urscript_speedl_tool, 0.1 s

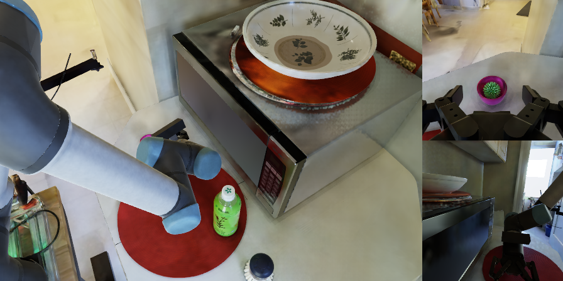R -174 775 600, -58 50 64, 74 1 67, 85. Camera 850, 0 79 61, 100 0 0

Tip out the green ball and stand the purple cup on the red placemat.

speedl(in_tool([-0.027, 0.005, 0.072, 0.38, 0.00, -0.22]), a=5)
rq_move(1)
